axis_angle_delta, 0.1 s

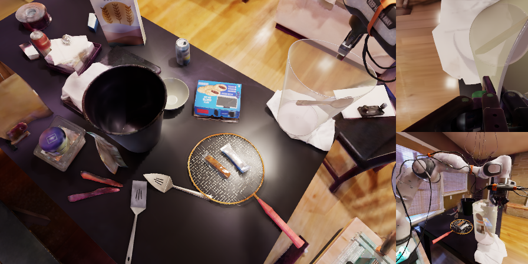R 520 -464 367, -1 -1 -100, -13 99 -1, 4. Camera 373 244 959, 35 -30 -89, -65 -76 0

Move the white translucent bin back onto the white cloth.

position: 1.2 -2.6 -2.0; rotation: 0.42 -0.44 0.79 1.7; gripper: 0.0
